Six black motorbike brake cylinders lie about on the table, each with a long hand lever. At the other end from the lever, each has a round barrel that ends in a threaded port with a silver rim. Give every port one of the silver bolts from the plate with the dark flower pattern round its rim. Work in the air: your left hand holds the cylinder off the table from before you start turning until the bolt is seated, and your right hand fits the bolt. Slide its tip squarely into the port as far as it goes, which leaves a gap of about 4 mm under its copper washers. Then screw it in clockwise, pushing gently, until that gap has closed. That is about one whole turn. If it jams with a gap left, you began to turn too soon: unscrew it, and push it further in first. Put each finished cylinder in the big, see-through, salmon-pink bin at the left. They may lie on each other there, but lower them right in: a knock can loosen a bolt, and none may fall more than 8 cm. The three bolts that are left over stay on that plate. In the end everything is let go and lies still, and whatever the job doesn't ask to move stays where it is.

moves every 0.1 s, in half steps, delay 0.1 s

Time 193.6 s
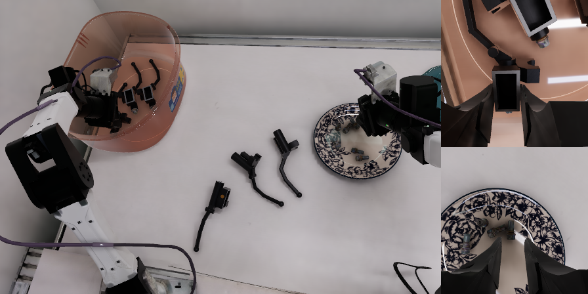C565 R559702355465561571590501544025 L386712371514589544597497475028

R499506494 L502496498
R499504496 L502496498
R499504496 L502496498
L500496498
L500496498
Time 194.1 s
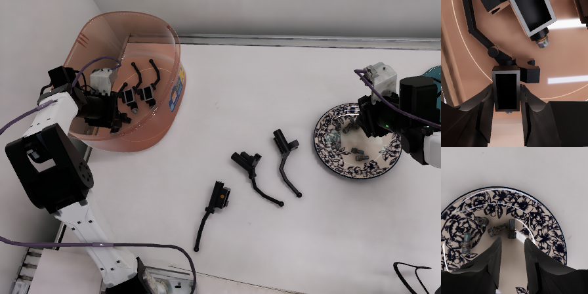C565 R559703354465562570590502543025 L386713371515589544597497475028

L500494500
L500494500
L500494500
L500494500
L500496500
L500496500
L500496500
L500496500
L500496500
L500496500500500500524
L500496500500500500524
L500496500500500500523
L500496500
L500496500
L500496500
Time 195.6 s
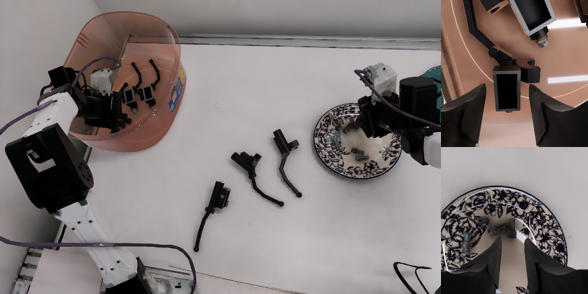C565 R559703354465562570590502543025 L386712371515589544597496475051

hold
L499472492
L496450487
L493420485502500502500
L490398488507500503500
L489376498513498506500
L494366499517498505500
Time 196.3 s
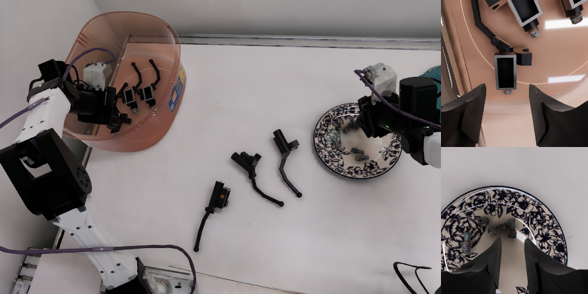C565 R559703354465562570590502543025 L386699369513588546597499474051

L497358505521500506500
L499354508521500506500
L505358507521500506500
L509364506521498506500
L537402491517496503492
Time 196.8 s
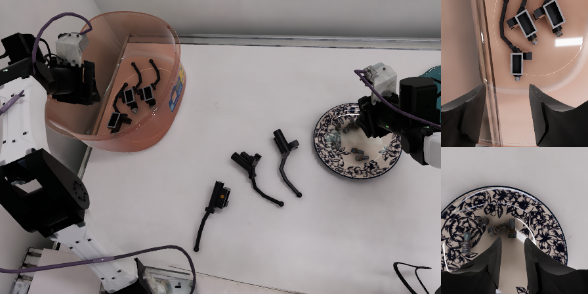C565 R559703354465562570590502543025 L385669371508579561596509475051

L562434483514494499492
L556470482508492499493
L565506480502490498500
L560528485502484498500
L564544482500480498500
